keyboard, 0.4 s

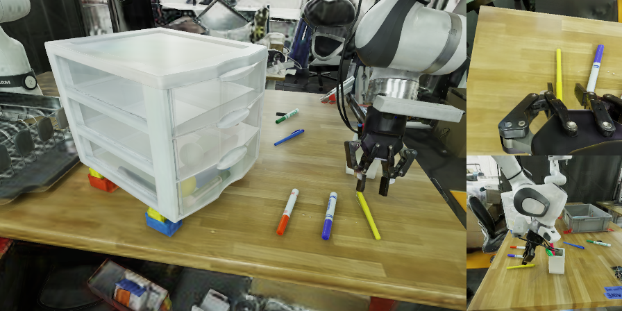R 300 362 455, -12 88 -46, -99 -8 10, 38. Camera 415, 2 54 84, 100 -3 0

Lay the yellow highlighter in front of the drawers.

> a2 f10 s6 x1
